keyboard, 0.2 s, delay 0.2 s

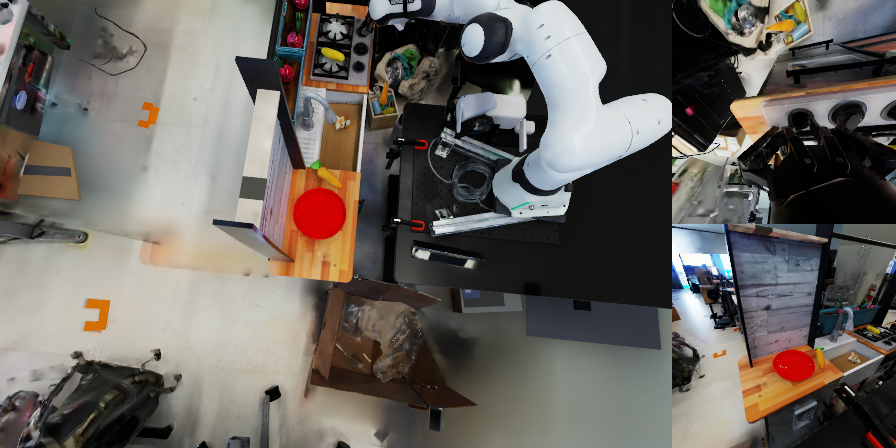R 129 1111 1018, -33 93 14, -27 5 -96, 36. Camera 1144, 2 98 21, 100 -2 0

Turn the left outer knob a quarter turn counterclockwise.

> z17
